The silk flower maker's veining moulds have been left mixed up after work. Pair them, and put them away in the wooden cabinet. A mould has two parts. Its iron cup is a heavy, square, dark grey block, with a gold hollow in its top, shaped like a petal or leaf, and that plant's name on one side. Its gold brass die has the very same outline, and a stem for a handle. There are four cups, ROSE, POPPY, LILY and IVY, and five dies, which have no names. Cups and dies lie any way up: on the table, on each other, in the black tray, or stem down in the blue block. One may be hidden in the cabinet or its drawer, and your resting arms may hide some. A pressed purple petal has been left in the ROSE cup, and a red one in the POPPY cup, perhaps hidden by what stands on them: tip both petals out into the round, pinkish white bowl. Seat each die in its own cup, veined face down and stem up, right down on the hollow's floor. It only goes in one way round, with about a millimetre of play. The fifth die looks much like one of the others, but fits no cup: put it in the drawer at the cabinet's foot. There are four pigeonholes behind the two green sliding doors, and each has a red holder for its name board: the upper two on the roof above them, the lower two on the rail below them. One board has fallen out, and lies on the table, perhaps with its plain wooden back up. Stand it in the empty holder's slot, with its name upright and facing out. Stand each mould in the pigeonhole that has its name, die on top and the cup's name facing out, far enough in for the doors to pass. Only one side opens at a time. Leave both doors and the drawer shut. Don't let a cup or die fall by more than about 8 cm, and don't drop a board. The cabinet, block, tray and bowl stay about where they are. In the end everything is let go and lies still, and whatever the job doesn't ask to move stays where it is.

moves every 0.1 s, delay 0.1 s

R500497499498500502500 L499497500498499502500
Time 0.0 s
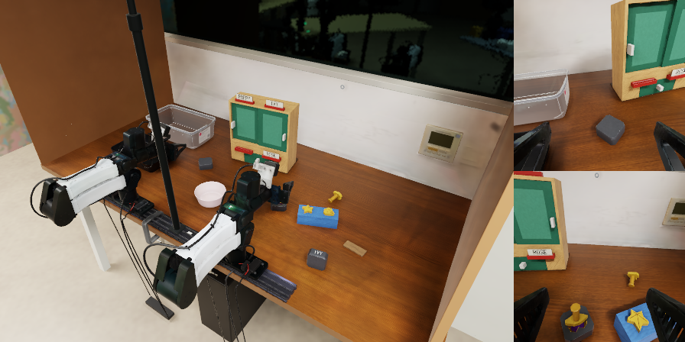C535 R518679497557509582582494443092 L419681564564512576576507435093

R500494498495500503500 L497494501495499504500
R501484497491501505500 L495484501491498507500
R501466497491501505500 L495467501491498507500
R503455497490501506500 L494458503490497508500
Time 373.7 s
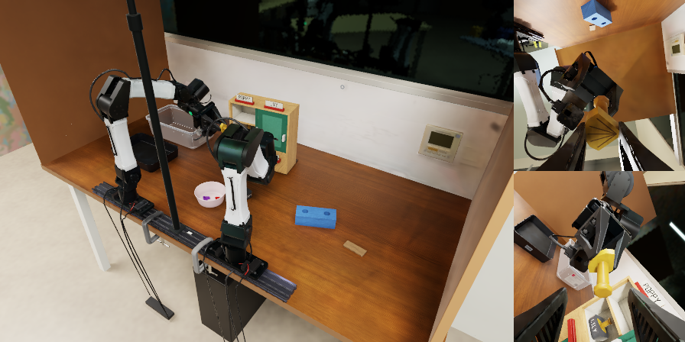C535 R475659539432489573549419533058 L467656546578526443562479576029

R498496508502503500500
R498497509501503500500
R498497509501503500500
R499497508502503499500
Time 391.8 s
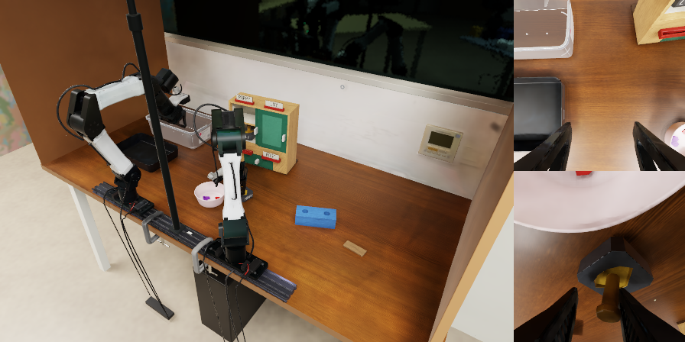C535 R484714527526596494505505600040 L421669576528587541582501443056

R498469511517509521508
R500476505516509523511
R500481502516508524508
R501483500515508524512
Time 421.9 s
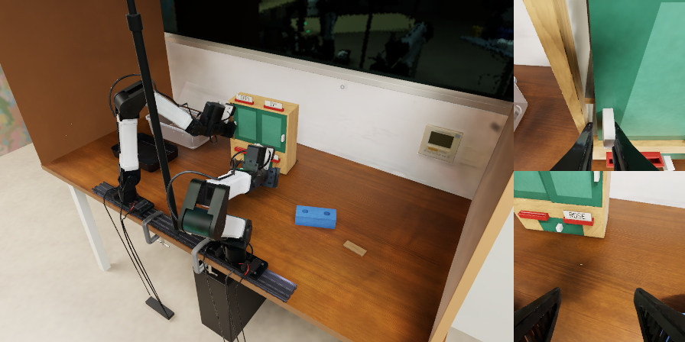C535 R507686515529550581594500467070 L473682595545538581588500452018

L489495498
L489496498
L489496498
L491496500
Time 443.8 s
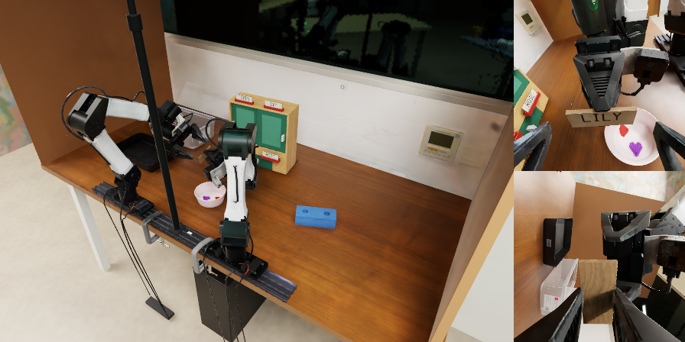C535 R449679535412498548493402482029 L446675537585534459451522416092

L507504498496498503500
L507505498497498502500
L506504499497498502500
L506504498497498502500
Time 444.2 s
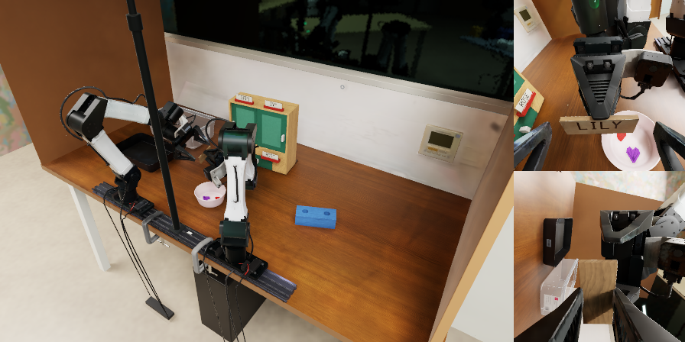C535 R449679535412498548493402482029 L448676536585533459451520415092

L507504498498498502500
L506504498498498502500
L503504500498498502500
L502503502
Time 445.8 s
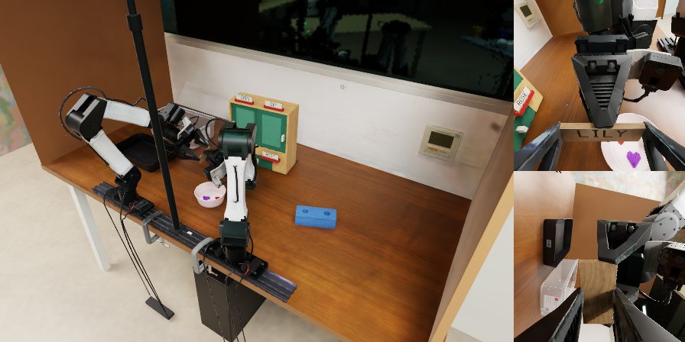C535 R449679535412498548493402483029 L450677535585534460452518414071

L500501499499500500460
L500501499499500500460
hold
hold
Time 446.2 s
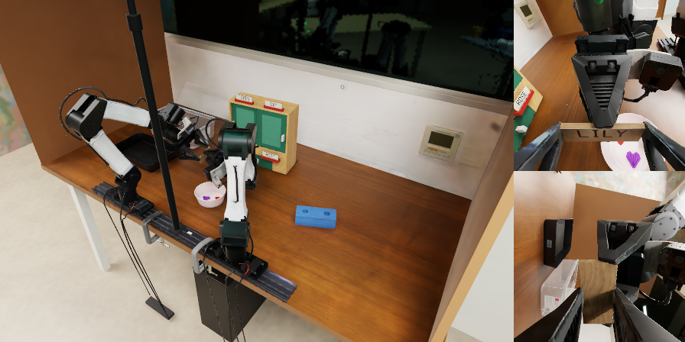C535 R449679535412498547493402483029 L450677535585534460453518414071

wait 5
R500499500501500500528
R500499500501500500528
R500500500501500500522
L500498501
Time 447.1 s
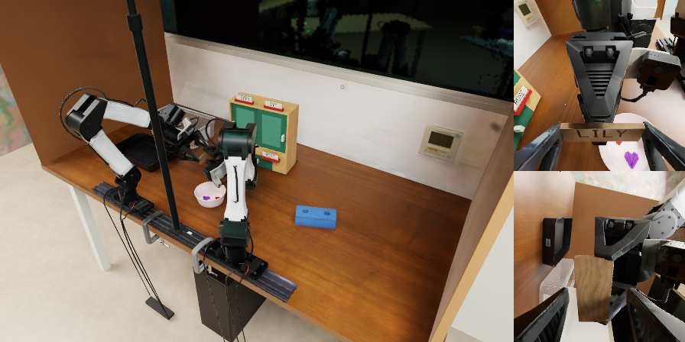C535 R449678535412498548493402482056 L450678535585534460452517414071

L500498501
R500502500 L500498502
L501498501
L501498501
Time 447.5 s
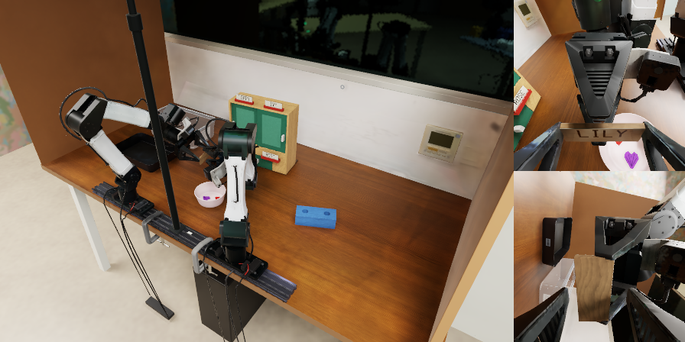C535 R450679536412498548493402482056 L450678535585534460452517414071

R512501494 L500498501
R524501488500500500500 L500498501
R528502485498500500500 L496496504
R524505481496499501500 L492495507
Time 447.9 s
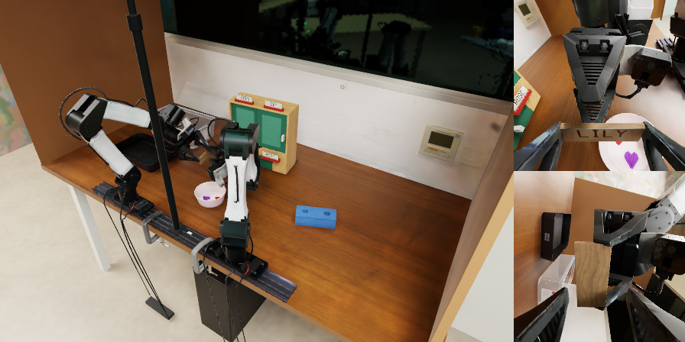C535 R454678536413497550492402480056 L450678535585534459452516414071

R513503481494499502500 L490491510502494499490
R507501485492501503500 L491487514505489497490
R504499487491502504500 L492488516504483497490
R505495489492504504500 L491497518500477500490
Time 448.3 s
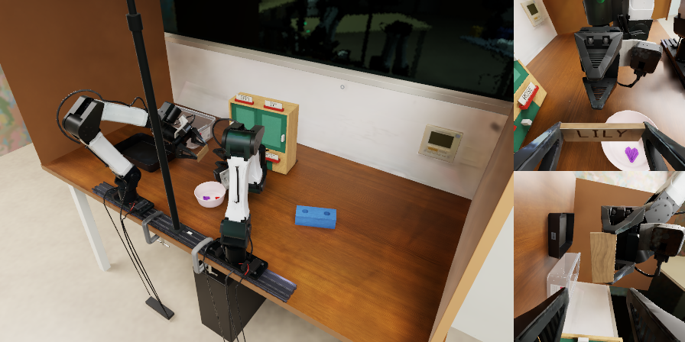C535 R459678532414498551494401486056 L447674538589532468460522411071

R507496490490506505500 L495506522495474503490
R508496492489508506500 L498509526493472504490
R511496492488510507500 L502512531492470504490
R512497493486512508500 L504514534492469504490
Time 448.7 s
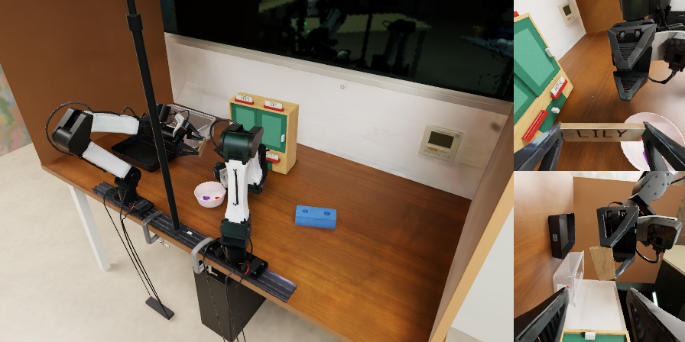C535 R460677531416499554498400495056 L447674543594530487479524405071

R514497493485513510500 L508515537492469504490
R515497493484514511500 L509516540493468503490
R516499492481515513500 L511519542493467503490
R517498492481516513500 L512522543493466504490
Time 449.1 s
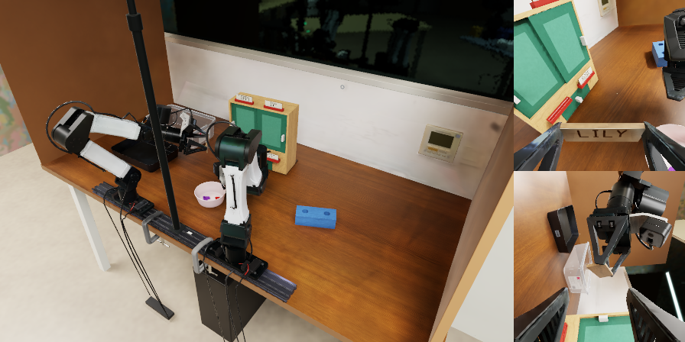C535 R463676530423500564508401510056 L451675552595529511504521402071

R518498492482517513500 L513523545494465503490
R519499493483517514500 L512522547495465503490
R519502492483517514500 L512520547496465502490
R519504492482518515500 L513515547498465501490
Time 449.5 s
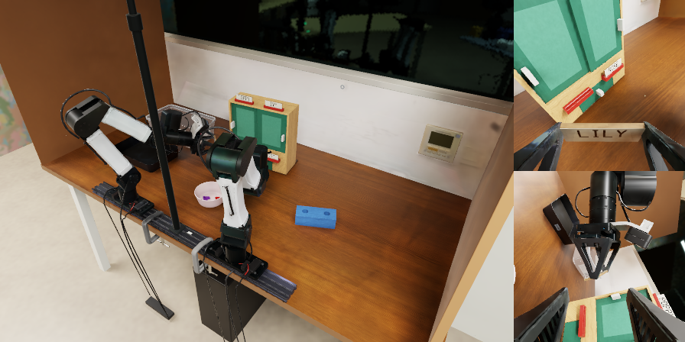C535 R468675528433504574523406526056 L458682563588533534530517406071

R519503492483518515500 L515506546500465499490
R520503492484518515500 L516503545501464499490
R521505492485518515500 L515503542501464499490
R521506492485518516500 L513502540501464498490
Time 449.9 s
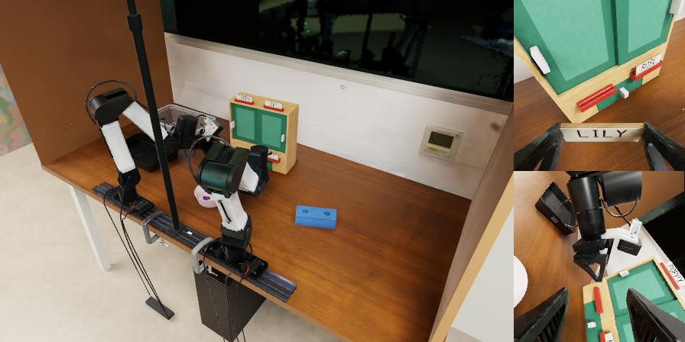C535 R473674526445509583542417537056 L466689572575536556554516417071

R521508492485519516500 L510500535502465497490
R521508492485519516500 L509499531502466497490
R522508491486520516500 L506498524503469497490
R523508492487520516500 L504498520502471497490
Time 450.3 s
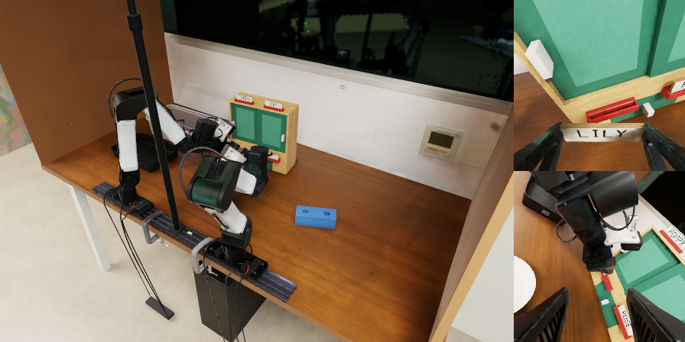C535 R478675525458516590560431540056 L474692580556536574574516435071

R523507492488520516500 L507502517502478497490
R523508492488520516500 L513504516503485496490
R523506493489521516500 L516507514503490497490
R524504494490522515500 L519507512503493497490
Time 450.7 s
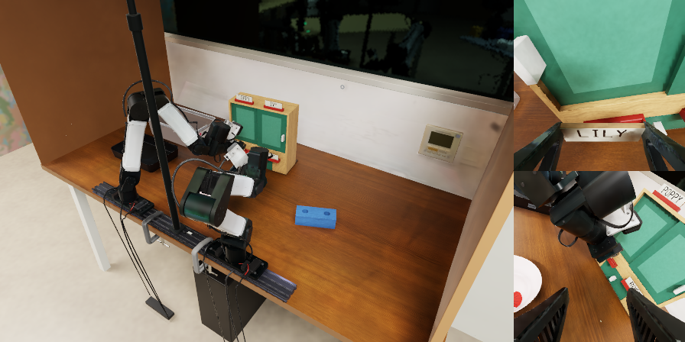C535 R484678522472524593578448536056 L479695584544535583584515448071

R524502495492522515500 L513501508503494498490
R524498495493522514500 L505496506503495498490
R524497495494522514500 L500493504502495498490
R524495496495522513500 L500494504502496499490
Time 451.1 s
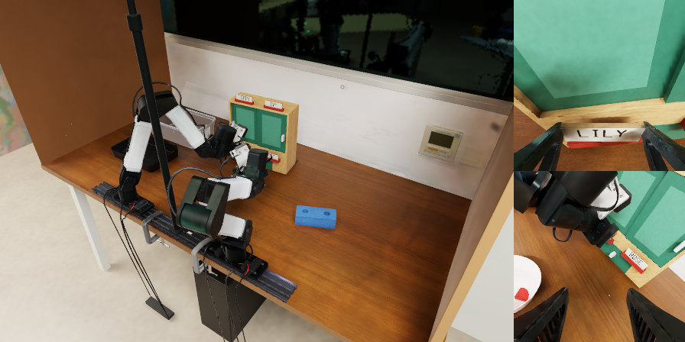C535 R491682520489535593592468522056 L483698586543534584585515450071

R524495496496523513500 L499494504502496499490
R524496495496523513500 L500494504502496499490
R525496495496524513500 L499496503502497500490
R523496495497524512500 L499499502
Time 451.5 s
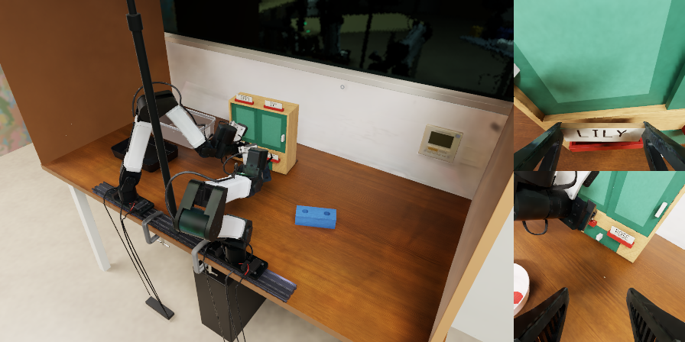C535 R497684518503541591598481505056 L483696586541532585587514452071

R517494497500517508500
R515495497500516507500
R513496496500515506500
R513496497500514506500
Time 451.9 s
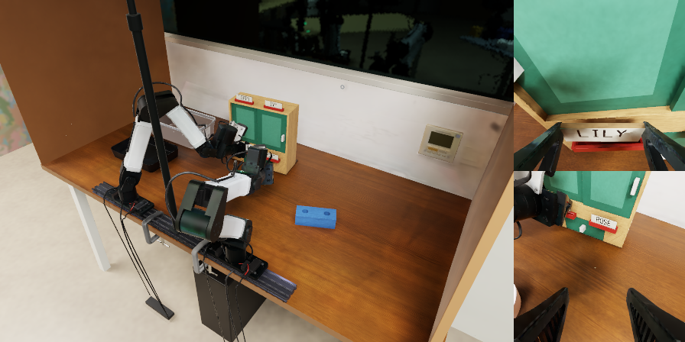C535 R502685517516546587599491487056 L482696587540532586587515454071

R510495498501510504500
R509496498501509503500
R508498498500509504500
R507498498500508503500
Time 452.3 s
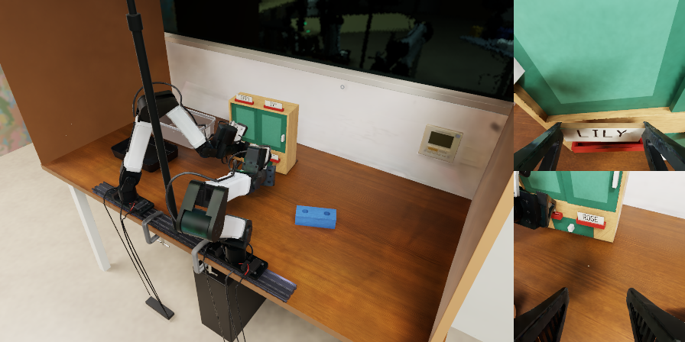C535 R505685516523548585597496476056 L482696587540532586587515454071

R507497498500508503500
R507497499500508502500
R505496500501506501500
R503495500501503500500
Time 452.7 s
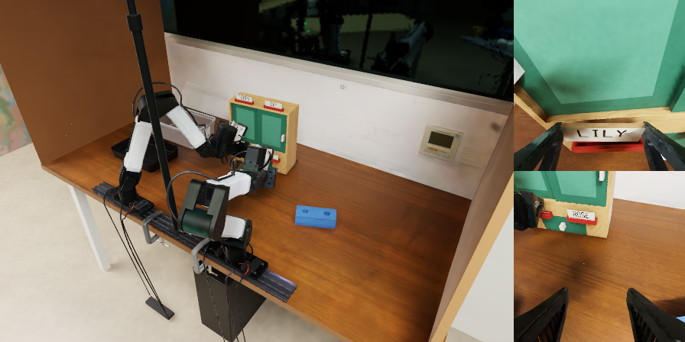C535 R506687515528550582595499469056 L482696587540532586587515454071

R502494500
R501493500
R501493500
R501493501
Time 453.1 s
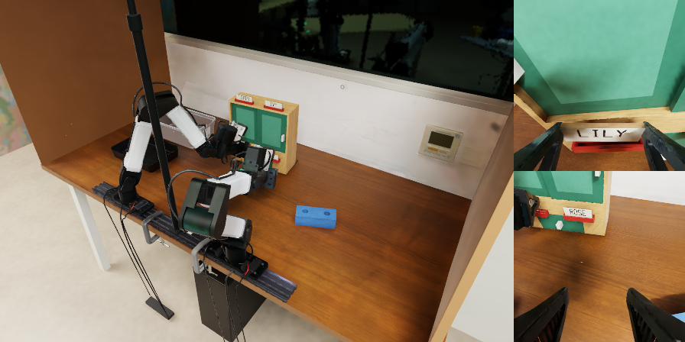C535 R507687515529551581594500467056 L482696587540532586587515454071

R501494501
R500495500
R500497500
R500498500
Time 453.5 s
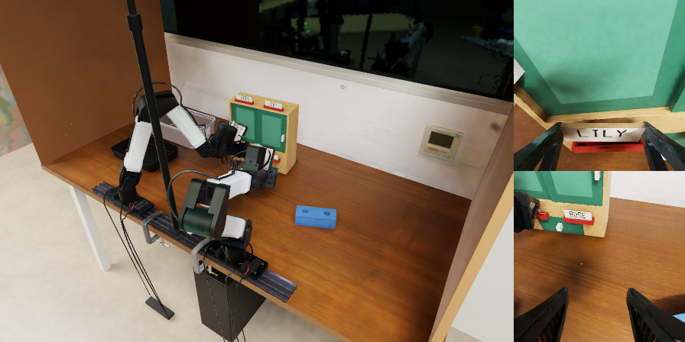C535 R507686515529550581594499467056 L482696587540532586587515454071

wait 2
L500500501
L499501503499500499490
L499501503
L498501503
L498504503499499500490
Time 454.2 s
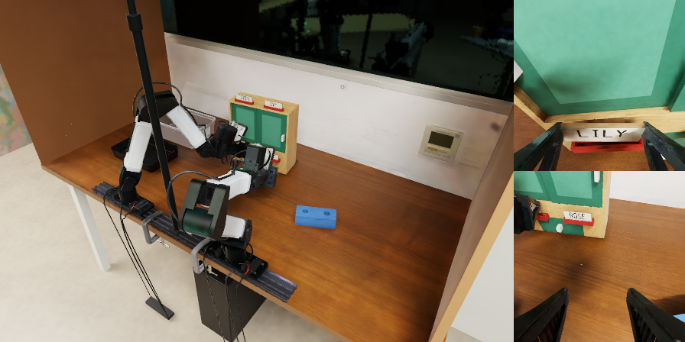C535 R507686515529550582594499467056 L483696587540532586587515453071

L497507503499499501490
L497509503
L497509503499499502490
L496510502
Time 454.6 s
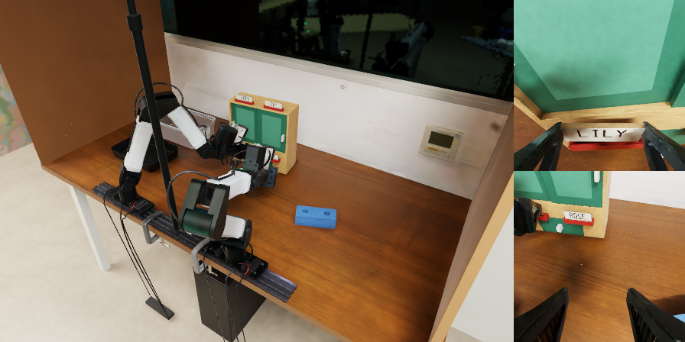C535 R507686515529550582594499467056 L483698587540533585587516453071

L496510502499499502490
L498510503
L500509504500499500490
L501509504
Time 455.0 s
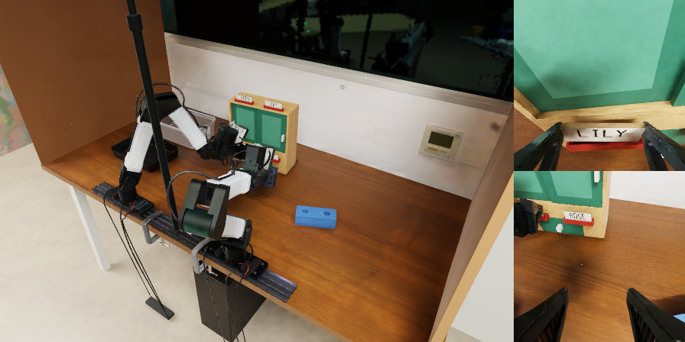C535 R507686515529550582594499467056 L483699587540533586587516453071

L501507504
L504501502
L507500499499500500490
L506500498500501502490
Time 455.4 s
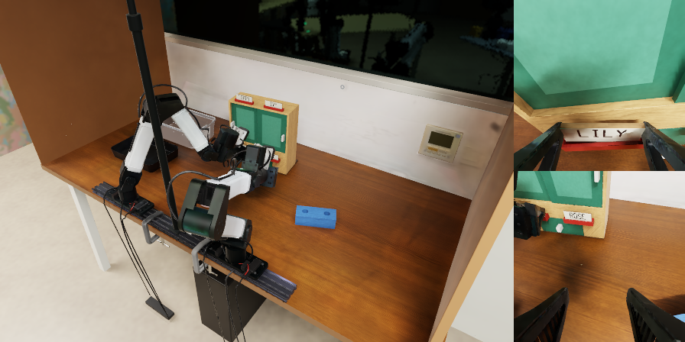C535 R507686515529550582594499467056 L484701587540533586587516454071

L505499497501501503490
L506500495499502500490
L506501493497503496490
L507500492499503498490
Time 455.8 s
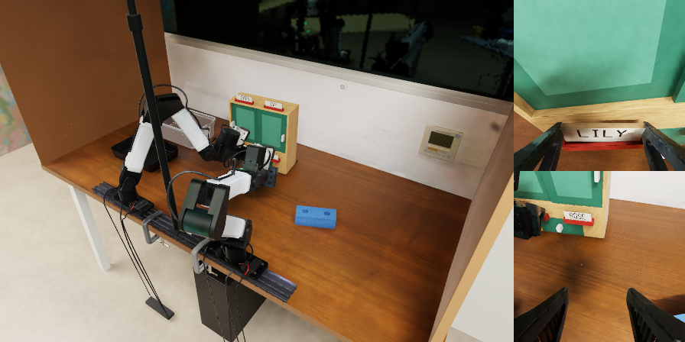C535 R507686515529550582594499467056 L484701587538533586587518454071

L507499491500503501490
L507501493498503498490
L506503495496503494490
L506504495495503492490
